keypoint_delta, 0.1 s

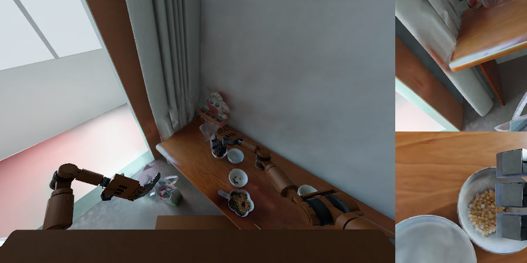R 144 769 510, -10 83 -55, -22 -56 -80, 54, tips -134 -49 134, -153 -110 131, -131 -139 127, -108 -166 118. L -394 768 357, -31 26 91, 95 1 32, 121, tips -131 38 143, -217 178 106, -192 209 105, -162 233 93. Base. Camera 880, 0 73 68, 100 0 0

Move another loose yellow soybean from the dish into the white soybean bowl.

R504498496501502504499497497t500501501i498498501m497498501r499499500 L500500500i501500501m501499501r501499501 B500500500
